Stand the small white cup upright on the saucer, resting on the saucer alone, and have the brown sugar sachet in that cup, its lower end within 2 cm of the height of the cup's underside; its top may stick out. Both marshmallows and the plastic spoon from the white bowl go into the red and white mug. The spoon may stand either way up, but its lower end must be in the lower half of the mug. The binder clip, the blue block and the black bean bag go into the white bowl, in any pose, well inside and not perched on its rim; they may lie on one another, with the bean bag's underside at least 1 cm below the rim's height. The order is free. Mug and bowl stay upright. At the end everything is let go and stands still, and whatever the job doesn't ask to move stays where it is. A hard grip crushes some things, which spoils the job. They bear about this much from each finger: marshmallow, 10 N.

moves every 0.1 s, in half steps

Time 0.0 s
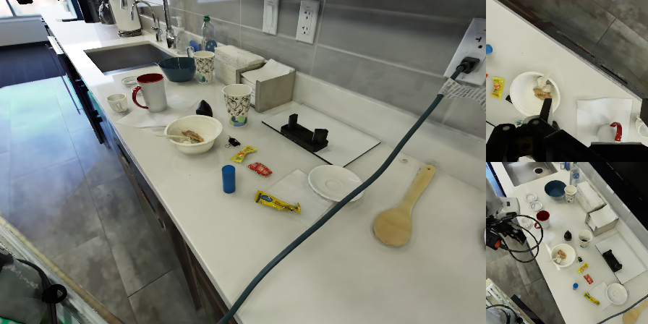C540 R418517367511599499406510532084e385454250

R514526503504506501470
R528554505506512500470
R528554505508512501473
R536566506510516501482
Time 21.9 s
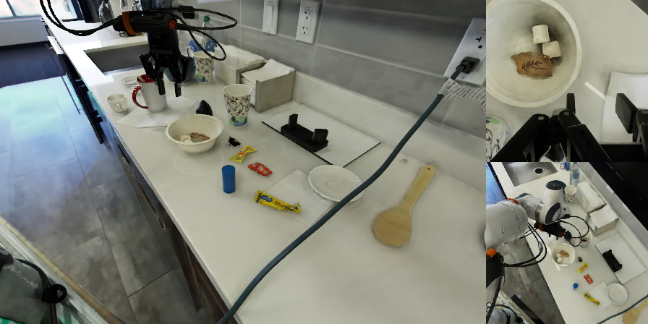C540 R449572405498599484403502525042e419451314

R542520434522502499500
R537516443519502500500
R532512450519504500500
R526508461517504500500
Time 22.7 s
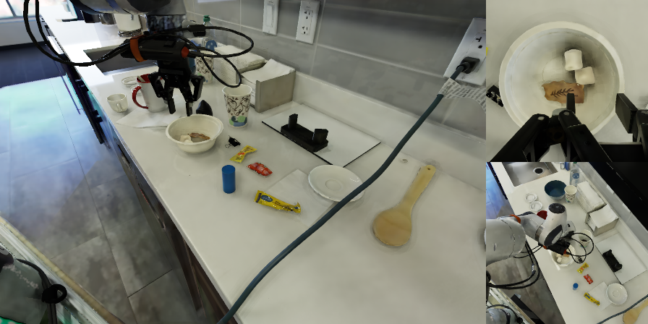C540 R458579392500600493403502525042e416447306

R515496488513504500500
R514496490513504500500
R514496490513502500500
R514496490513502500500
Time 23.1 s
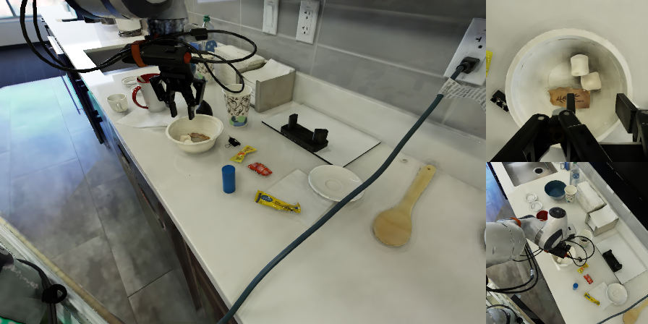C540 R459580389500600495403501525042e416447305

R513494494511504500500
R509490499511504500500
R507490505509504499500
R506488506508504501500
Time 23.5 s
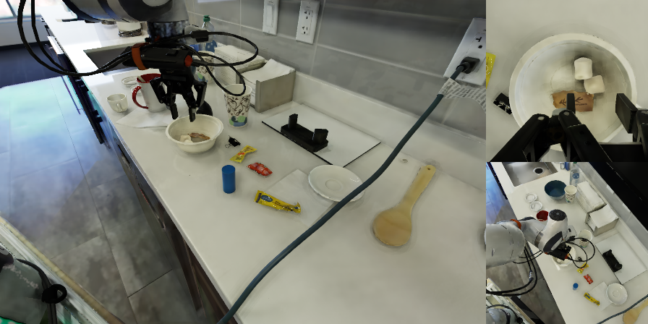C540 R460580388500600496403501525042e415447304

R506488506508504501500
R506490506508504501500
R505490504506504500500
R501494503
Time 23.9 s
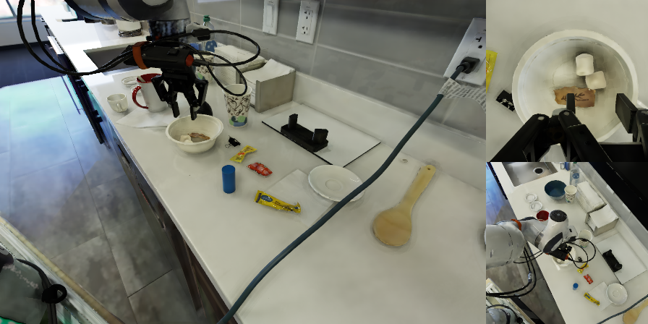C540 R461579389500600499404500526042e415446303

R497496501
R495500502
R497502503
R497502501
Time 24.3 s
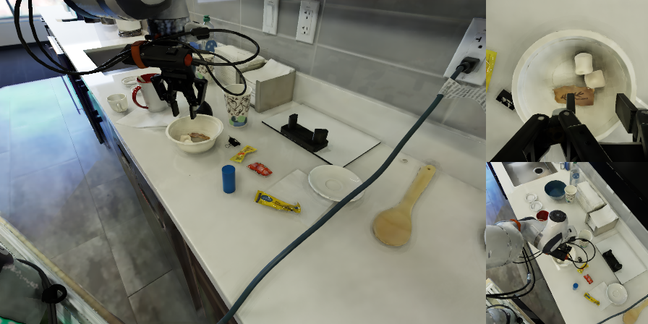C540 R461579389500600499404500527042e414446303

hold
hold
hold
R503522480503488510487
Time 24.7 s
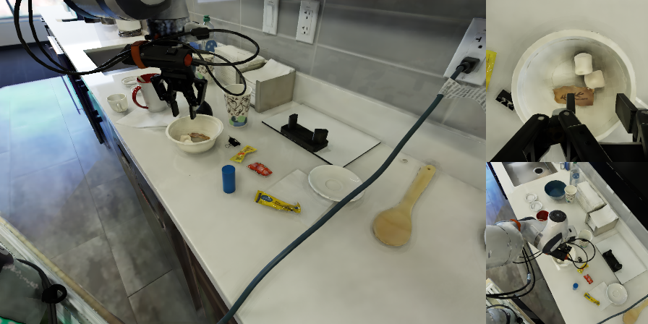C540 R461579388500600500403500526040e415446303

R504542459504476518487
R506562460505478517490
R511572470502484511500
R507572487501492504500
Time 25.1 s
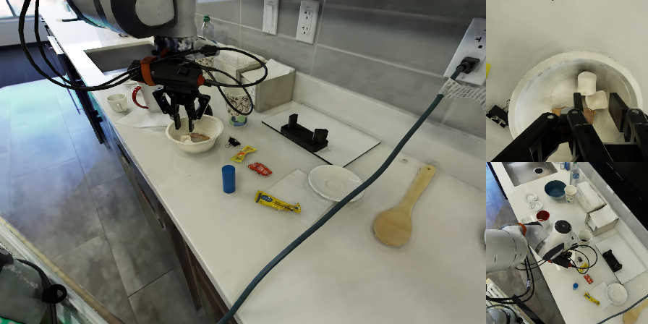C540 R461586383493600501402493517029e416447303

R503558499499494504500
R502550505
R504542508
R506538508
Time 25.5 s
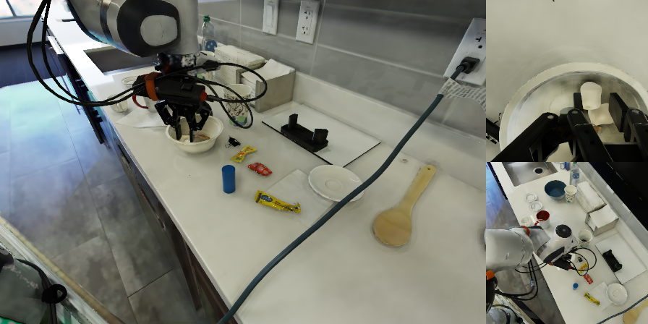C540 R461592382492600501402492516029e420448307

R506534508
R506530506
R508528507
R509528505
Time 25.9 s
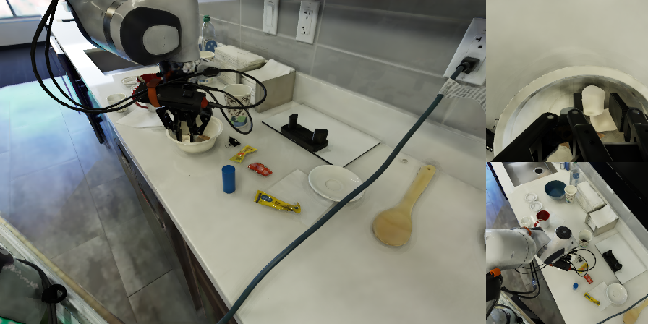C540 R460595382491600501402491516029e422449309

R511528506
R509524505
R509518505
R508514507
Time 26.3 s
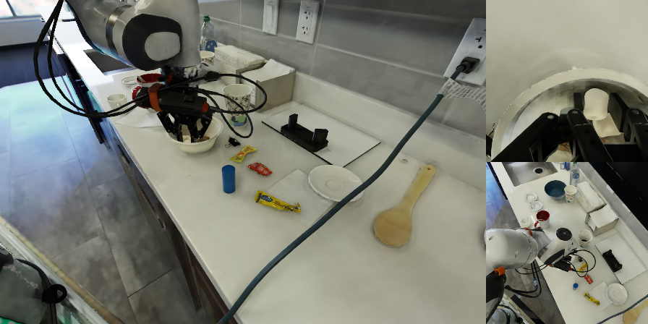C540 R461597382491600501402491516029e423450310

R508510507
R508510507
R508510507
R508508507
R509506505
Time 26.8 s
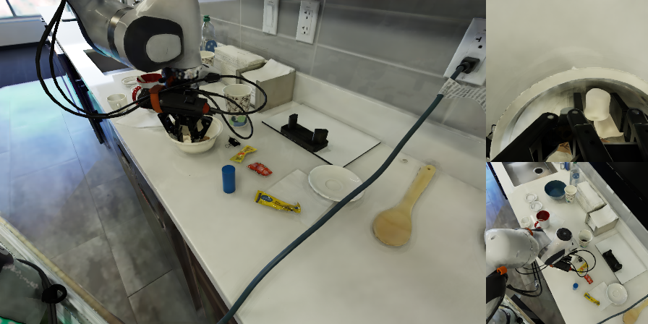C540 R461598382491600501402491516029e423450311

R509504505
R505502504
hold
hold
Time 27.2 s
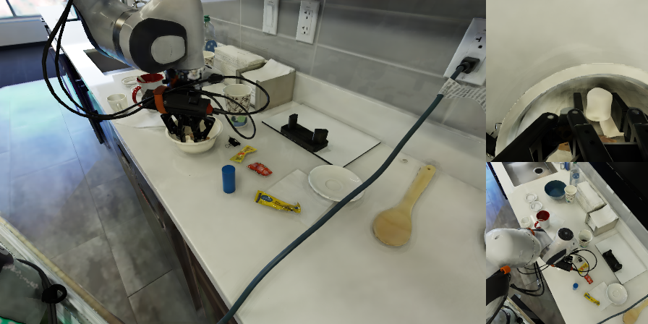C540 R462599383491600501402491515029e425451312

R496498499
R496496499
R496496499
R497498497
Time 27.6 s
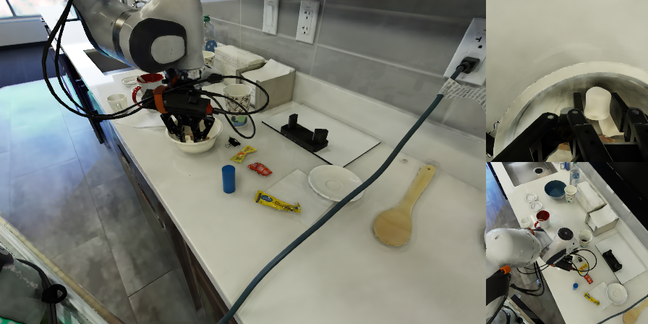C540 R462599383491600501401491515029e425451312

R497498497
R499498497
R499498497
R499498497
R497498497
R497498497
R497498497
R497498497
R497498497
R499498497500502500489
R499498497500502500489
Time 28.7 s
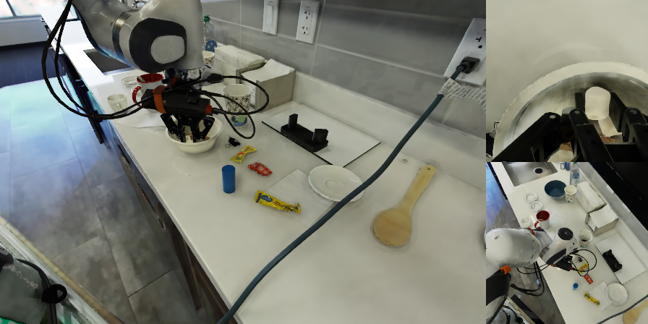C540 R462599383491600501402491515026e425451312

R499498497500500500492
R499498497
R499498497
R499498497
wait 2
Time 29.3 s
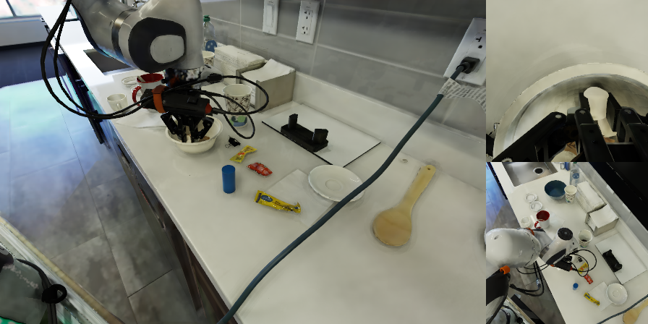C540 R462599383491600501402491516018e424451311

hold
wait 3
R500466500
R499430502
R488394523
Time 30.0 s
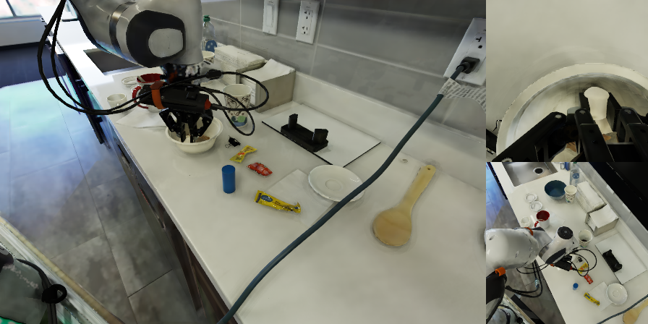C540 R461595382491600500402491515018e422450309

R475370546503500499500
R461390569503500497500
R451420585
R445452591
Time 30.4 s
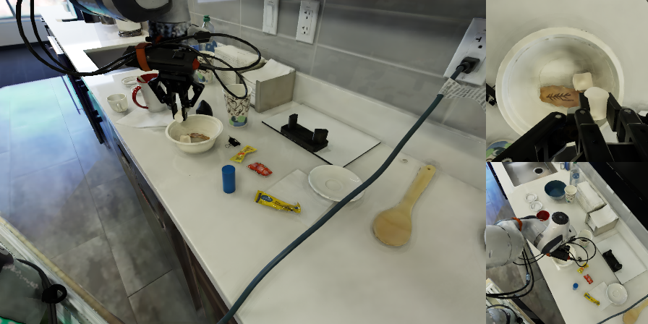C540 R458579389494600501401493514018e415446303

R460480573500502500500
R465488575
R467490582498502499500
R463490593498500499500
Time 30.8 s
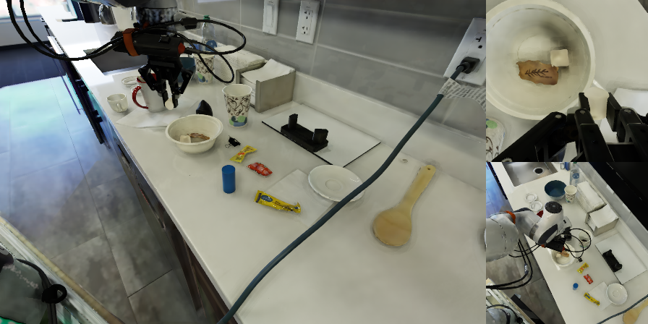C540 R450574399495600502401495514018e413446304

R471496583
R468496586
R466496590496500499500
R461492599
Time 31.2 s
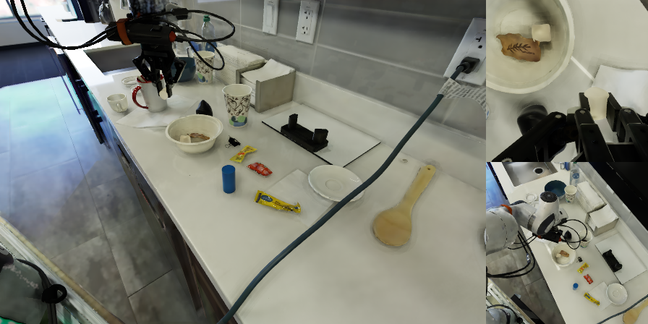C540 R444571408496600501401496513018e414448308

R468496586
R465496589
R466496592498500499500
R461494601
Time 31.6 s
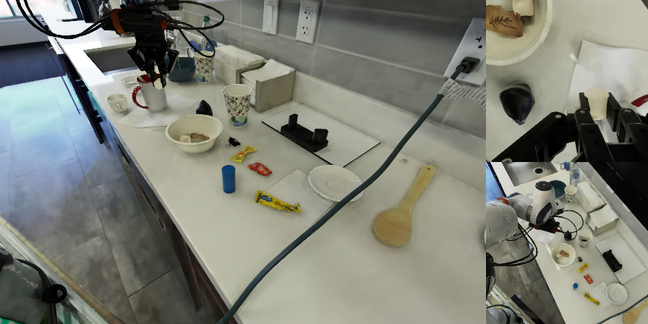C540 R438568418497600501401497512018e415449313

R468498586
R465500589
R464500591498502499500
R462498597
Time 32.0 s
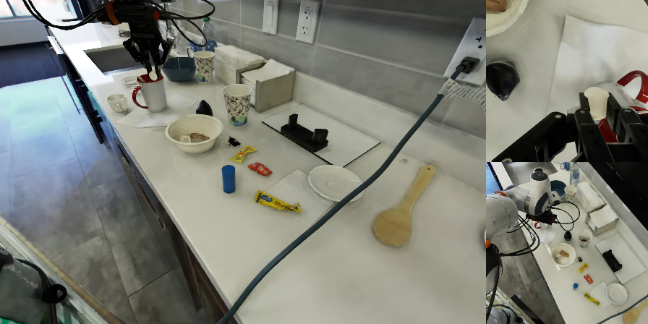C540 R432565428499600501401498511018e416452318

R465500587498500499500
R468508580
R475516572
R479522567498502499500
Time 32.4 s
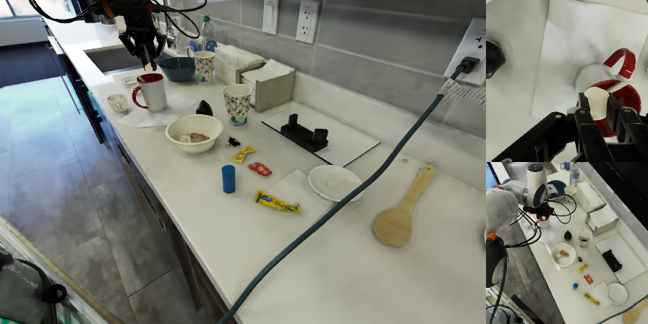C540 R427563436499600501401499511018e417455323

R481524561
R483522554
R485520548
R489520543
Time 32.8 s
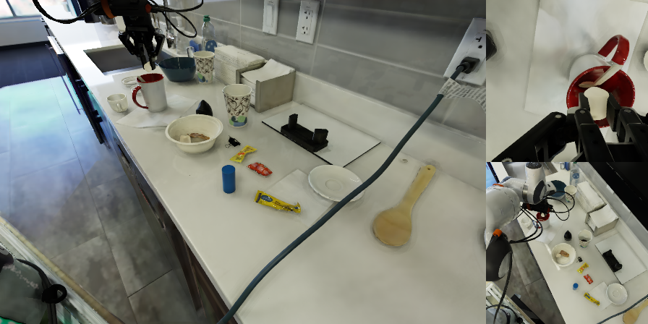C540 R425564441500600501401500511018e417457327

R490518541498500499500
R488520540
R489520538
R491520533
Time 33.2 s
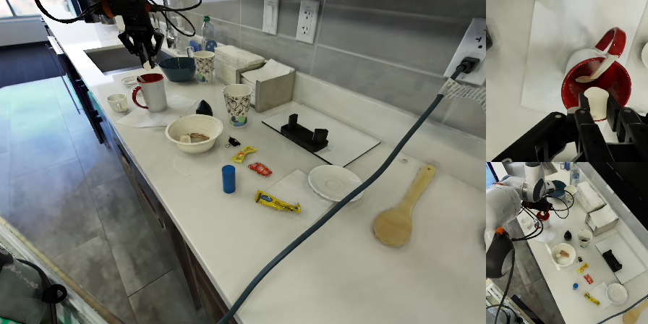C540 R424564443500600501401500510018e417458329

R495520528
R498518525
R498518523
R499518521
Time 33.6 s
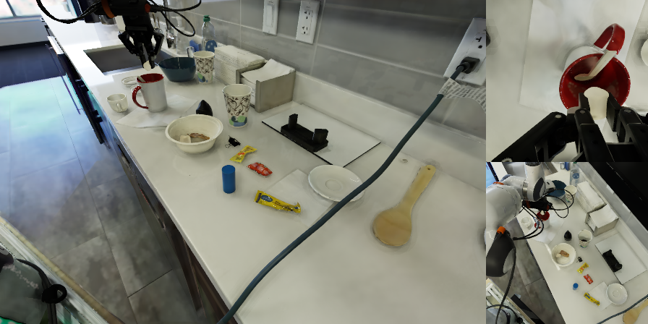C540 R423565444500600501401500510018e418459330

R498518518
R499514515
R502506507
R503500503
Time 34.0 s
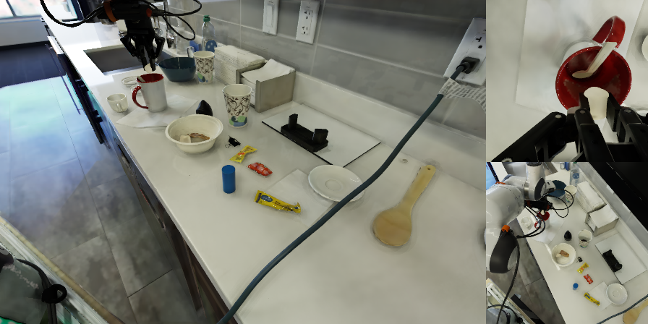C540 R423567447500600500401500511018e418461333

R503496499
R501494496
R499496496
R500496494
R500498494
R500498494
R500498494
R500498494
R500498494
R500498494
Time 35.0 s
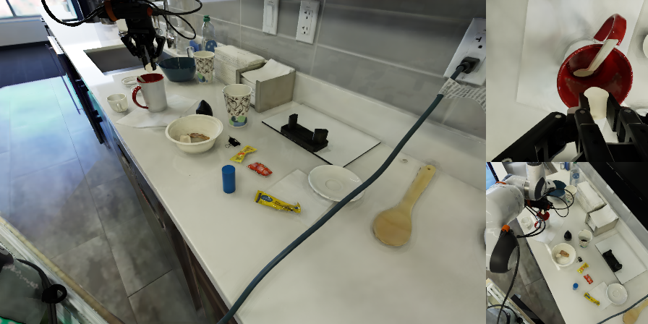C540 R423567447500600500401500511018e418461333

R500498494
R500500494
R499500496
hold
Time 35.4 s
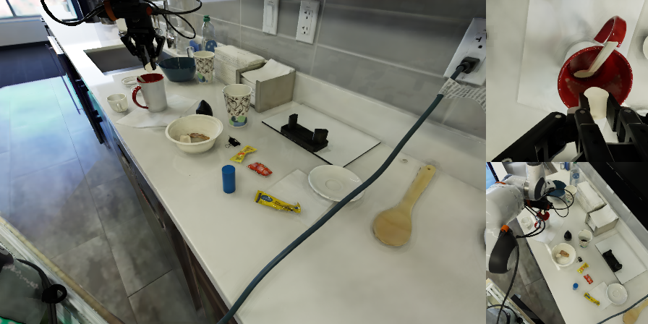C540 R423567447500600500401500511018e418461333

hold
hold
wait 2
R498504499500486500500
R496506499500470500500
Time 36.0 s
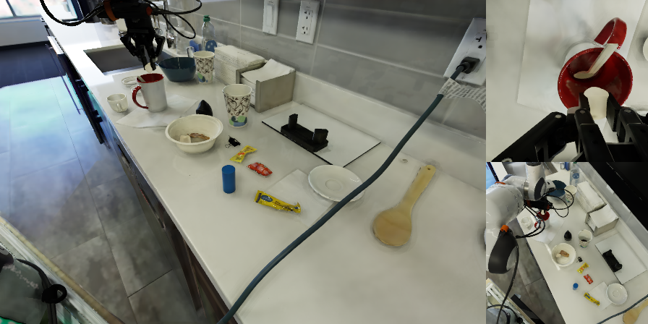C540 R423567446500600500400500508018e418461333

R495508496500458500500
R495508496500450500500
R494508498500448500500
R494508498502446501500
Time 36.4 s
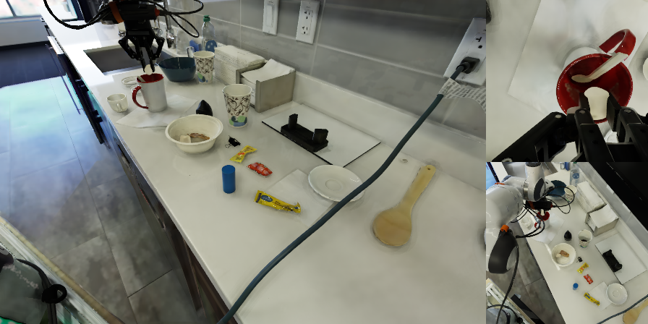C540 R423568445501600499401501486018e418461333

R494508498501446503500
R496510499501446503500
R496524501504448501500
R497538501504450501500
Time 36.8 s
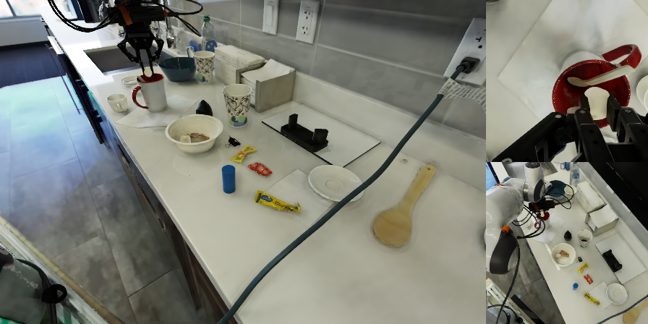C540 R422570443501600498408500462018e419461333

R496548505504464501500
R497552509503478503500
R497548514503488503500
R496542518505492504500
